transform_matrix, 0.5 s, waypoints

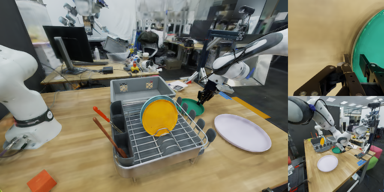R 689 18 21, -2 34 -94, -6 94 34, 24. Camera 180 578 496, 80 -24 -54, -28 -96 2
matrix: -0.998 -0.058 -0.021 0.689 -0.062 0.939 0.339 0.018 0.000 0.340 -0.940 0.021; gripper: 0.024

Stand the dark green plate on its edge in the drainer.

matrix: -0.998 -0.056 -0.025 0.688 -0.061 0.938 0.340 0.018 0.004 0.341 -0.940 0.023; gripper: 0.000
